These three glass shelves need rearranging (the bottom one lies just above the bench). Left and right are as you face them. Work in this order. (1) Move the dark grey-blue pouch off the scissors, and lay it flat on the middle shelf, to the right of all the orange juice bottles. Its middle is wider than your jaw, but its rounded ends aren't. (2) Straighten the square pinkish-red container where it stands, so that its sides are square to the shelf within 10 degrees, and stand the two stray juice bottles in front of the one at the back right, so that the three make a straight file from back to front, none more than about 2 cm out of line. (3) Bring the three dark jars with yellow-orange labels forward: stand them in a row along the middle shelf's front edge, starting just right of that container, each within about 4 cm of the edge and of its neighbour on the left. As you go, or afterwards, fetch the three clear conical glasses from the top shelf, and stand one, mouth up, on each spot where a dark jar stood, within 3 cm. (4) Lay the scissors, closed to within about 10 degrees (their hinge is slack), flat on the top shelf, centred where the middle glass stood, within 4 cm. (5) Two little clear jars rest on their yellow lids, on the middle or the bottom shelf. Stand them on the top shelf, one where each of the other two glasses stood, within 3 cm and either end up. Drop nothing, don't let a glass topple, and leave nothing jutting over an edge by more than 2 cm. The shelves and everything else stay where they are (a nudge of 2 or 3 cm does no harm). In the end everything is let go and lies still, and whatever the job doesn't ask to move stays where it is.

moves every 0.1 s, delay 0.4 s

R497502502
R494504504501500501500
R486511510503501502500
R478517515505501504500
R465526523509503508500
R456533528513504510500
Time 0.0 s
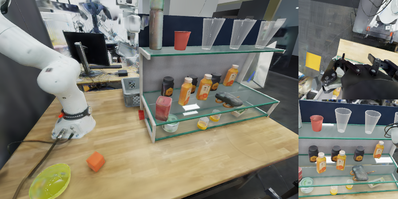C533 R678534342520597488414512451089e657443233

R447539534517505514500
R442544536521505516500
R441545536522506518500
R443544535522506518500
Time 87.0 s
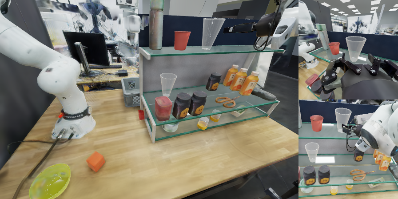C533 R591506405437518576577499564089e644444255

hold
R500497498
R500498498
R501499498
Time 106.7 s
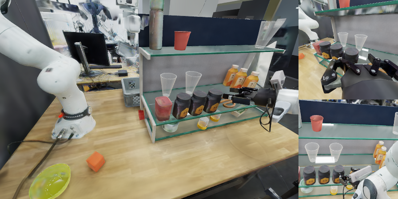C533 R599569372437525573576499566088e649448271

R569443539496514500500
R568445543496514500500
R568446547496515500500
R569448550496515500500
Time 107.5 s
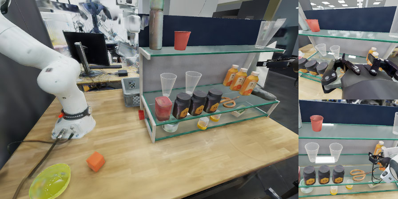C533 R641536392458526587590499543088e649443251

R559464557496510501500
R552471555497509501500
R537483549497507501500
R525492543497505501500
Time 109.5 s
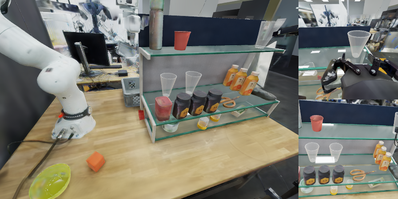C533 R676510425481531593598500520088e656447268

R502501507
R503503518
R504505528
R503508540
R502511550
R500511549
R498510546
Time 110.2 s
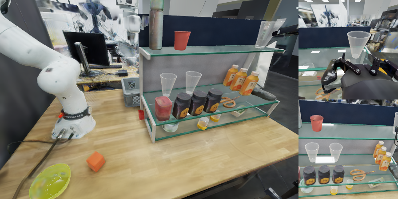C533 R677509427481531593598500520088e657448270

R498508536
R499505528
R500502518
R501499511
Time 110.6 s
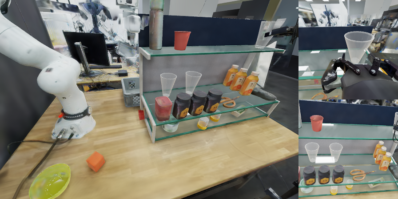C533 R677511437480531593598500521088e659451279

R502498506
R501498503
hold
hold
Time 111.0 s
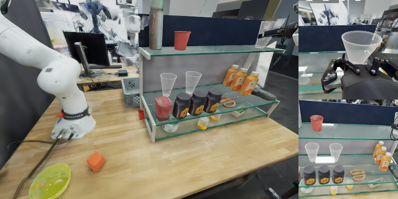C533 R676514446480532593598500521088e660456286

hold
hold
hold
hold
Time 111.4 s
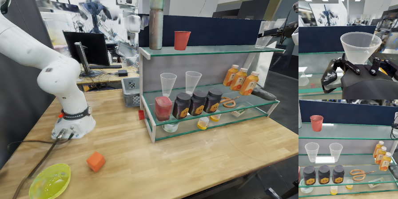C533 R676513447481531593598500520088e660457287

hold
hold
R501500500501500499460
R501500500501500499460
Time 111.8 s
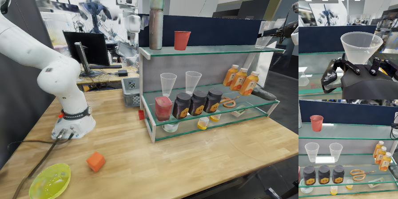C533 R676514448481532593598500520088e660457287

R500500500501500499460
R500500500501500499460
R500496500501500499460
R500491500501500500460
R500482497501500500460
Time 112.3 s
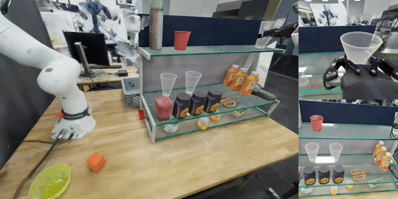C533 R676514448481531593598500520075e660457287

R500473495
R497469479500499500490
R494468463
R490476438500497501490
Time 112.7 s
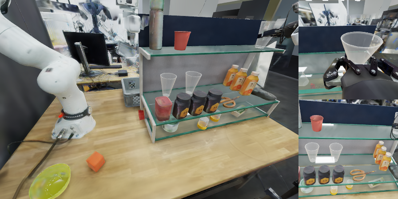C533 R676513448481531593598500520074e660457287

R487485417499496501490
R481500403500494502490
R477512395500493502490
R472531399501492501490
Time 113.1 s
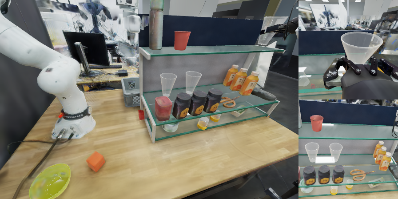C533 R676508445481531593598499520074e659454283

R469545407501492501490
R466558423502492501490
R466566438503492502490
R466571456503492502490
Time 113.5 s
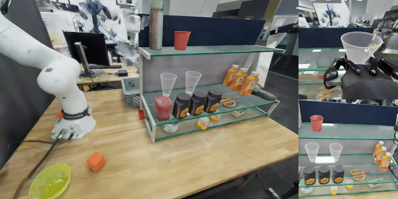C533 R672509424477533592597499524074e655447268

R466573471503492501490
R463571491503493501490
R458571507503493501490
R453565528503493501490
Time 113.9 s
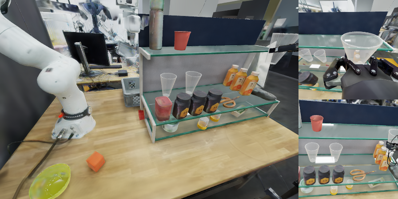C533 R662530404470534589595500532074e652444258

R450559543503493501490
R450548561503494501490
R451540573503495501490
R453533579502495501490
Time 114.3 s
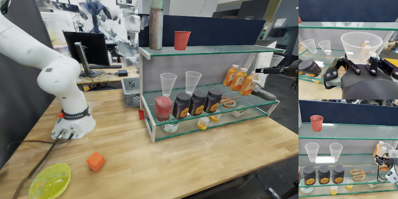C533 R650553400462533586592500540074e655447268

R455531582501496500490
R461531575e486554557
R466531567501498499490e483553550
R477532549
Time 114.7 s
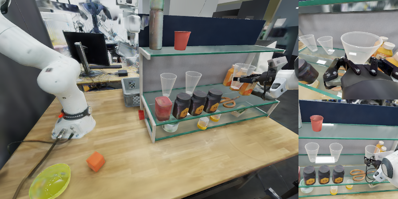C533 R634568414455532583588501547074e658457288

R487532535
R496526522
R501520514
R502509509
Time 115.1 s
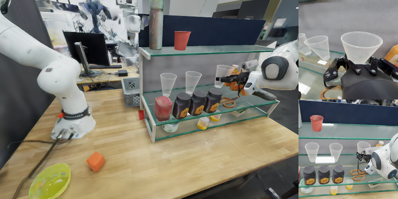C533 R621577433451531582586500551074e656471304

R501501506
R502500503
R502500502
hold
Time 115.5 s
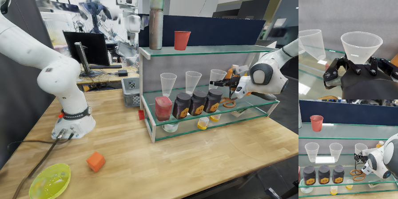C533 R619586439451531581586501551074e654480311

hold
hold
hold
hold
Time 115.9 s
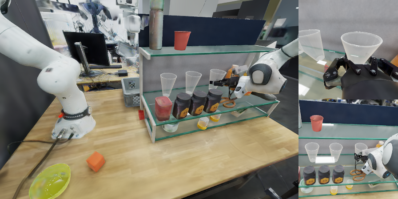C533 R619586440451531582586500551074e654481311

hold
R501500499500499500515
R501500499500499500515
R504499494500499500515
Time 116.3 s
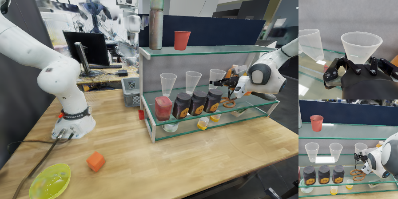C533 R619586441452531582586500551074e653481311

R506497489500499500509
R510492478
R514487466
R515482460500496499500
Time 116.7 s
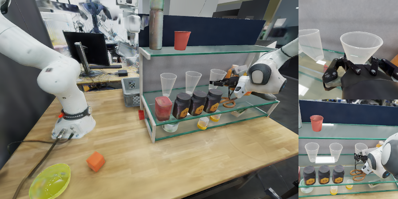C533 R620586441452531582586500550084e653481311

R515480458500494498500
R510481457499487494500
R506484457499481490500
R501490456497474487500
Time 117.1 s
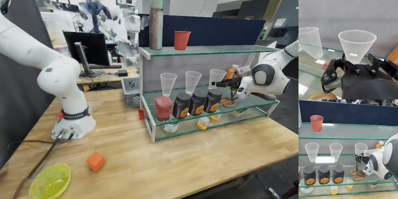C533 R624587438453532582587499550089e654479310

R498495455496470484500
R493502456495468482500
R490506458494467481500
R488509460493466481500
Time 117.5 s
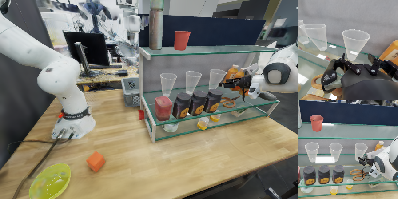C533 R628584430449536578582492557089e657473305

R487511461493466480500
R490510463493466480500
R493508465494467479500
R498505466494467479500
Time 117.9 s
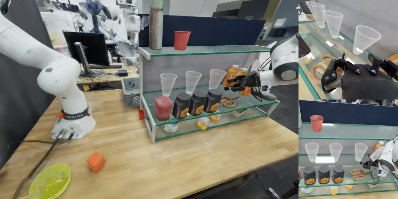C533 R629585420436553556554478581089e657469302

R503502465493467478500
R505497464493468478500
R506493463493469478500
R500490465493472481500
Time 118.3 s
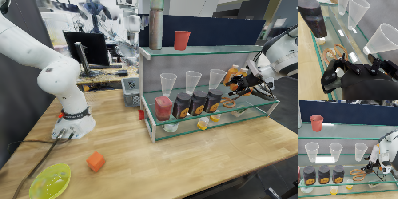C533 R628590410436570531516473595089e654468301

R494488466493475483500
R490491472494481487500
R489495476495485489500
R493497481495491493500
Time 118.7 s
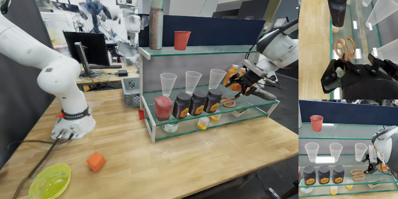C533 R629590402448585509478477595089e650467300

R498499484495495495500
R503498487495498497500
R505498488495499498500
R504497488495499498500
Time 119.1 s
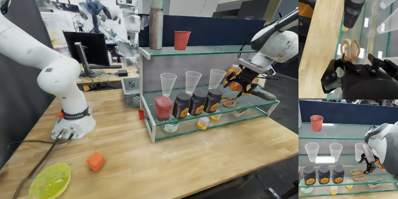C533 R625588397459591498457483589089e646465298

R503497488496499498500
R501497491497500499500
R500497494
R500498495
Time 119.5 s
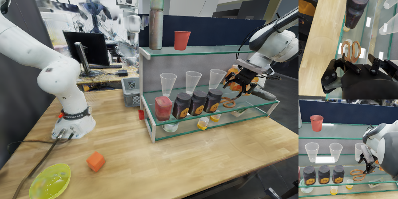C533 R625588396461592496455484588089e645465298

R500500497
R500501497
R500501498
hold
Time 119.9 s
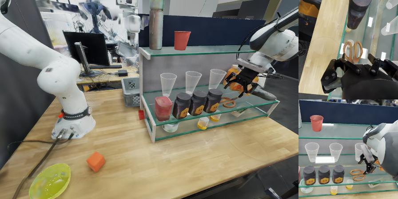C533 R625587394462592493454487588089e645464297

hold
hold
hold
hold
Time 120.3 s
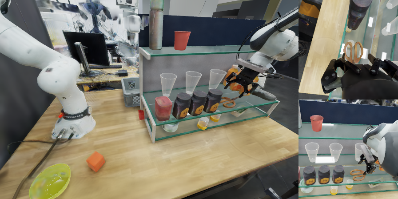C533 R625588394462592493455488588089e645464297

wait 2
R500501501500500500461
R500501501500500500461
R500504501500500500463
R499508500500501500473
R497517500500502500483
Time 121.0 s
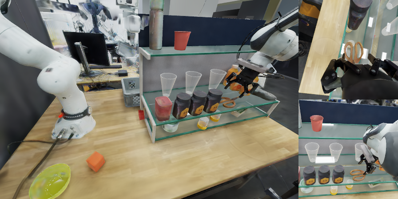C533 R625587393462592493455488588088e645464297

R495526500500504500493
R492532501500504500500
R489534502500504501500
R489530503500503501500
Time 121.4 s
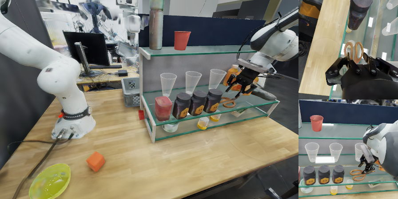C533 R625588393462592493455488588053e645464297

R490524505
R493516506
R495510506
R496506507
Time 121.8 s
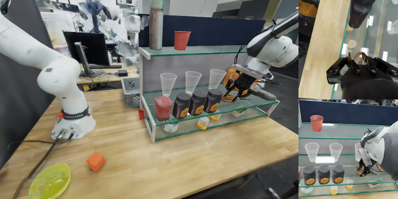C533 R624595392462592493456489589050e645466299

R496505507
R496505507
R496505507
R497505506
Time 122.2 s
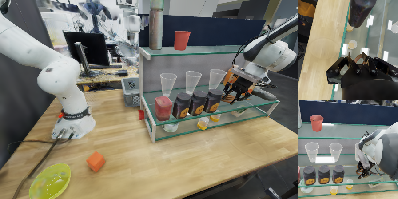C533 R623599391463592493457489590050e644467300

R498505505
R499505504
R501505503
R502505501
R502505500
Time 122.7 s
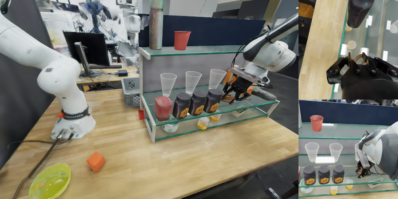C533 R622599392461592494459488590050e644468300

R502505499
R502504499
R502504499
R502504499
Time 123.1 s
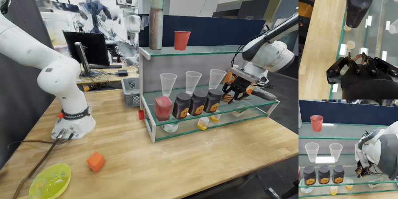C533 R621599393461592495458488590050e644468301

R502504499
R502504499
R502504499
R503500499
R504496499
R508485499500501501500
R510474499499502501500
R517468496499507505500
R520463492498512509500
R525465491497516513500
R529469490496518514500
R527476498496520516500
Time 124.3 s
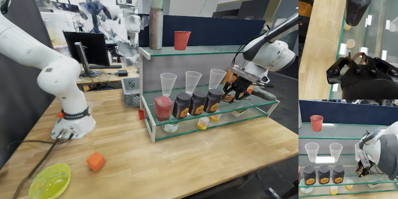C533 R624598394461592496460487591050e644468301

R522481507496521517500
R519483512497519516500
R518486516497518515500
R510489517497514512500
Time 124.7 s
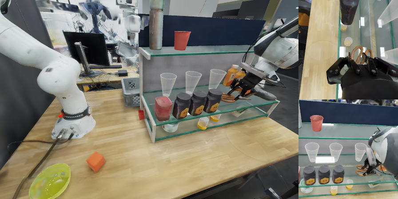C533 R632593396452588502477485596050e648466299

R503491517497511510500
R496491512498506507500
R493490507498504505500
R493488503498502504500
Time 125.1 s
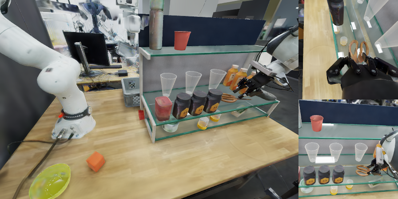C533 R639591399443581510497485599050e653467300

R494487501498502504500
R496486500498501504500
R496486499498501504500
R497488499498501503500
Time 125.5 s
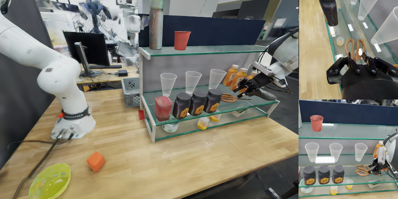C533 R641592404439578514505486599050e655469302

R499491498
R499494497
R499496496
R500498496
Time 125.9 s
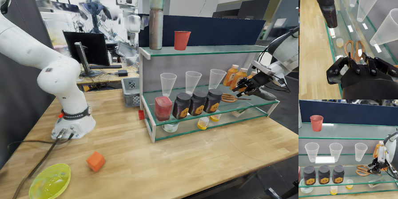C533 R640591404437577514507487599050e656470303

R500499496
R501501495
R501501495
R501501496
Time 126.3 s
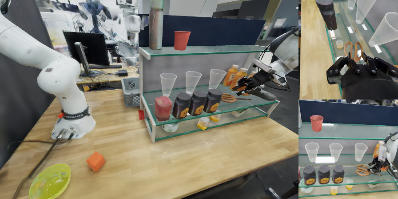C533 R640589405436575514508488599050e657469302

R501501497
hold
hold
hold
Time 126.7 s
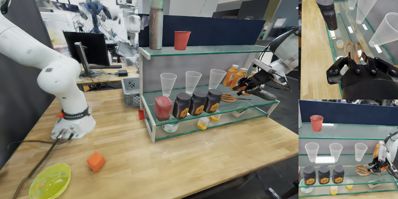C533 R640589404436576514507488599050e656469302

hold
hold
R498503502501501499500
R495506503501502499500
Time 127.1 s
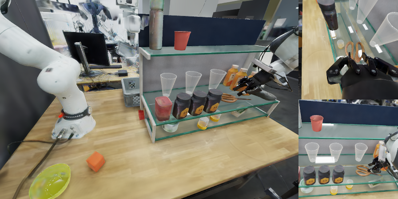C533 R640589403436576513507488599050e656469302

R487513505501504499500
R479520508501506500500
R475525510501507500500
R474529512501506500500
R479527512501505500500
R485524512501504500500
R491516511501503501500
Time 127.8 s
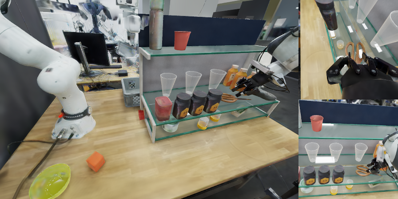C533 R638590403437576514508488599050e656469302

R496511512501503501500
R498507512502503501500
R498507512502502501500
R498507512
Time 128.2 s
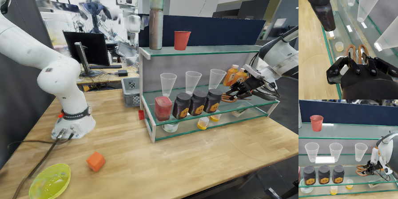C533 R631597404438577516512489599050e653471304

R498507512
R499507511
R499505508
R499503505
R500501502
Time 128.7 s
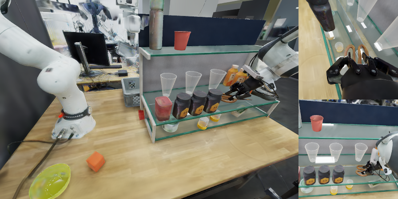C533 R630598404438576517513489599050e653472304

hold
hold
hold
hold
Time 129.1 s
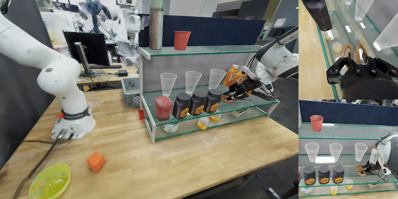C533 R630600407438576518514488598050e653474306

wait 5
R501500498500500500460
R500500498500500500460
R500500498500500500460
R499499498499500500462
